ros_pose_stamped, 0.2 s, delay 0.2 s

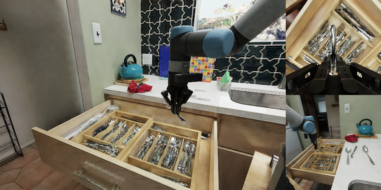R 400 70 61, 0 0 -100, 50 87 0, 10. Camera 131 525 301, 67 -67 -33, -71 -71 -1
pose: {position: {x: 0.4001, y: 0.0698, z: 0.0613}, orientation: {x: -0.258, y: -0.966, z: -0.001, w: 0.001}}
gripper: {position: 0.0095}

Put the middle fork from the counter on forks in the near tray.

pose: {position: {x: 0.4157, y: 0.0674, z: -0.0057}, orientation: {x: -0.338, y: -0.941, z: -0.001, w: 0.000}}
gripper: {position: 0.0000}
